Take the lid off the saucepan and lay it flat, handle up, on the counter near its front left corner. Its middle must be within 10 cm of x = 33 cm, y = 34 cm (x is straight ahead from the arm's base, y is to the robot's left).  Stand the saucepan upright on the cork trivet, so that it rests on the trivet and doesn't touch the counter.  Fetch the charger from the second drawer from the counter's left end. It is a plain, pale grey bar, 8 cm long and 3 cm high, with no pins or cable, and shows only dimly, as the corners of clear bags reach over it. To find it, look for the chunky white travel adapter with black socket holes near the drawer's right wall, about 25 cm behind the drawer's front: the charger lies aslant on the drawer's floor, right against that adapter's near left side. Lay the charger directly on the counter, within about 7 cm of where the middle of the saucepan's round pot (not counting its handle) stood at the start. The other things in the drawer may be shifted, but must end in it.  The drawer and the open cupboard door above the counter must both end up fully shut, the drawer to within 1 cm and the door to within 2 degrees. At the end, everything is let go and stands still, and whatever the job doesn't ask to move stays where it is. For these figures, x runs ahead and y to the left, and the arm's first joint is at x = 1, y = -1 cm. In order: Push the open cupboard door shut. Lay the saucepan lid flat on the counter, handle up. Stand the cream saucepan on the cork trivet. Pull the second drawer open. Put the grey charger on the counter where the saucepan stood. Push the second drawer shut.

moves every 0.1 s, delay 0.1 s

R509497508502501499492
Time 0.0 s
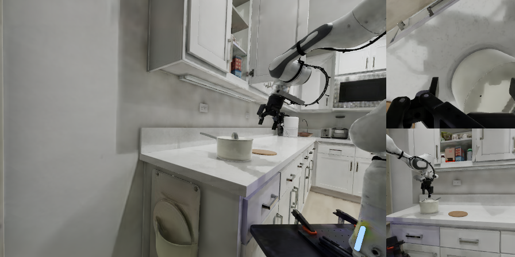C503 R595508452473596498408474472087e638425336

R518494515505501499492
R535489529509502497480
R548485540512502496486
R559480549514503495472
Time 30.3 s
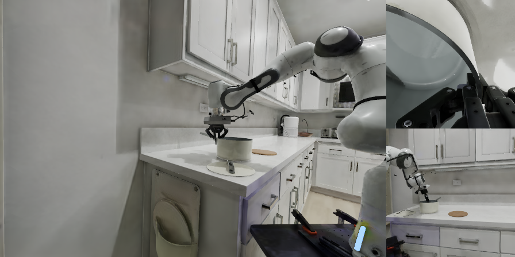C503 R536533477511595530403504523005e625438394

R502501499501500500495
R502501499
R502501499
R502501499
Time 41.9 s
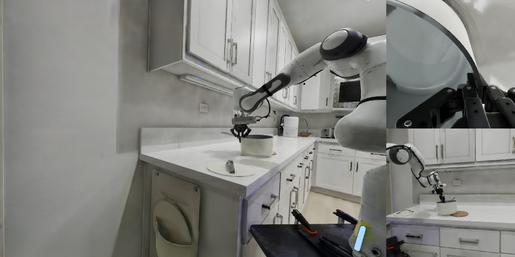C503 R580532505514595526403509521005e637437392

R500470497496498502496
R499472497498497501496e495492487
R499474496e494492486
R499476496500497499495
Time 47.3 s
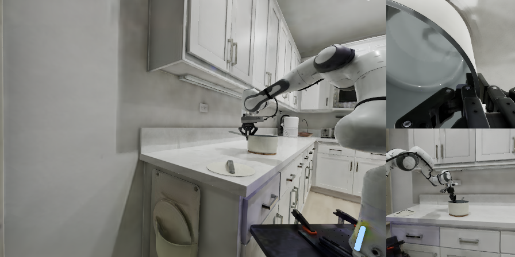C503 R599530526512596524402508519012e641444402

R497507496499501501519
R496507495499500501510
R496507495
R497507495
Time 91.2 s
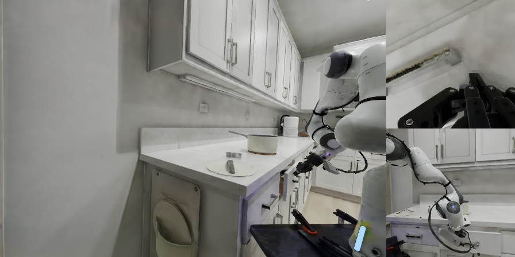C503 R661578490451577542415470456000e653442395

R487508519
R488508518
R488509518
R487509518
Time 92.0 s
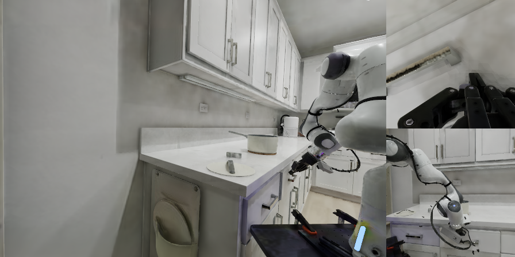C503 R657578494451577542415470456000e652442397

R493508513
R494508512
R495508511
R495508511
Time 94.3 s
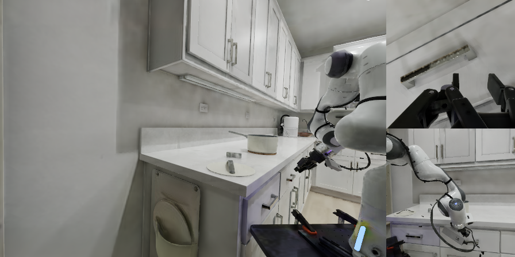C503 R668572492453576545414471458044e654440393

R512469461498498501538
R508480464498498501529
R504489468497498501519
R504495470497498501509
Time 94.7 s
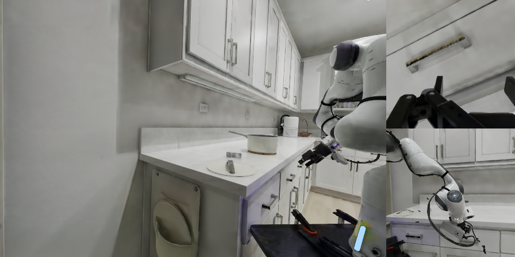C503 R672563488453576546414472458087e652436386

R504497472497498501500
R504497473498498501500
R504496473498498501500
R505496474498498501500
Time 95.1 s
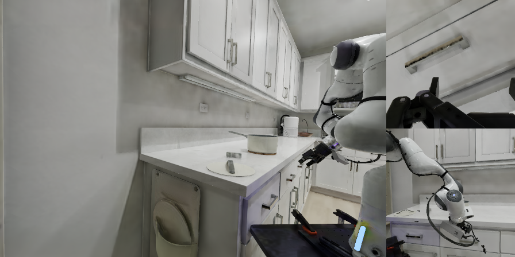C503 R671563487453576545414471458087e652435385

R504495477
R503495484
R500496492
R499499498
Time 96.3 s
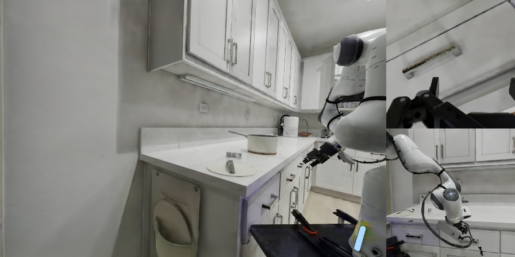C503 R672561480451576543415470457087e652433381

R501502503
R502501503
R502500503
R502500503
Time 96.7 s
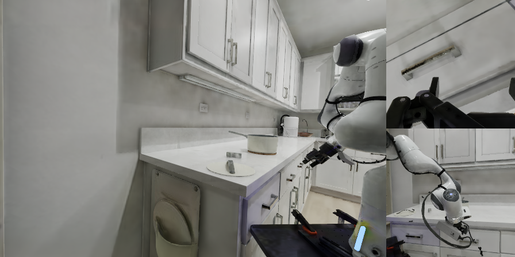C503 R672562481451576543415469457087e652433382

R502500502
hold
hold
hold
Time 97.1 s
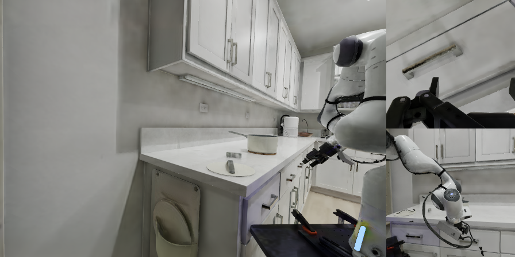C503 R672562481451576543415470457087e652433382

hold
hold
hold
hold
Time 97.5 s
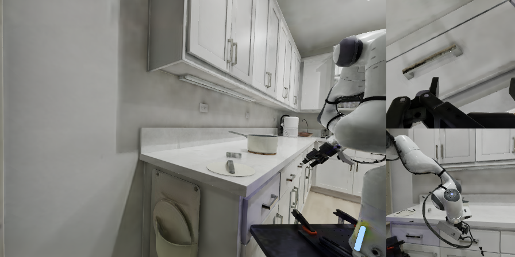C503 R672562481451576543415470457087e652434382

hold
hold
hold
hold
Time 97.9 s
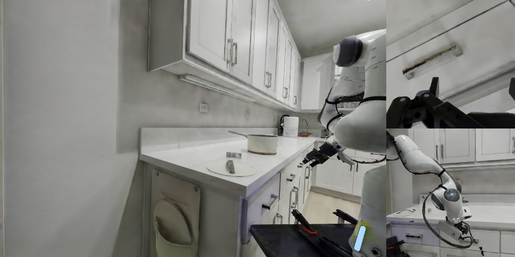C503 R672562481451576543415470457087e652434382

hold
hold
hold
hold
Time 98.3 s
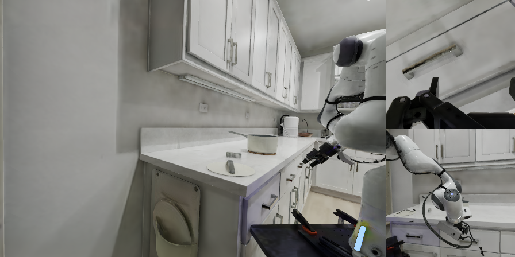C503 R672562481451576543415470457087e652434382

done
